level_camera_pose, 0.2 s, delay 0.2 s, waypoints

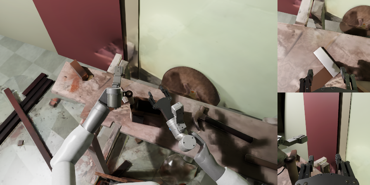R 82 917 492, -48 -14 87, 88 -4 48, 50. L -87 1091 580, 5 83 55, 100 -2 -6, 65. Camera 1171, 1 88 47, 100 -1 0
R521729373452486587588496548050 L478773395505583555600498494065

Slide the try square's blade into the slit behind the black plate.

R525727376452485587588496547050 L476772396503583556600500494064
